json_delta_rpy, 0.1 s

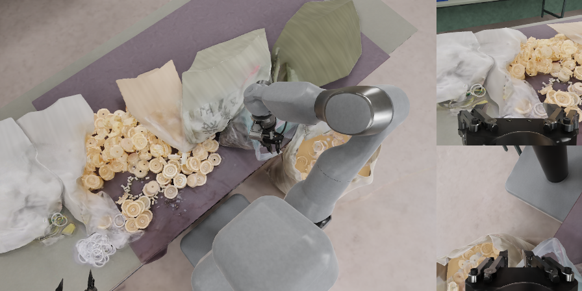R 198 -345 195, -46 -5 -89, 76 51 -42, 22. L 303 449 243, 78 -30 -56, -37 -93 -2, 88. Camera 121 6 1201, 23 -19 -95, -64 -77 0

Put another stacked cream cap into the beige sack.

{"right": {"position": {"x": 28.0, "y": 32.5, "z": -16.1}, "rotation": {"roll": 1.2, "pitch": -2.8, "yaw": -1.1}, "grip": 0.26}}
